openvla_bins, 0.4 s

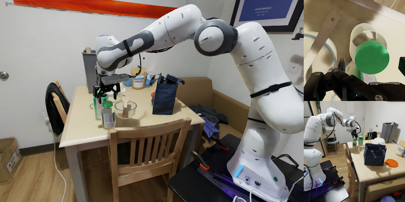R -250 2 834, -10 88 47, -75 24 -62, 87. Camera 537, 7 -91 -42

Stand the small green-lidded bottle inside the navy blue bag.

127 137 132 128 128 128 252
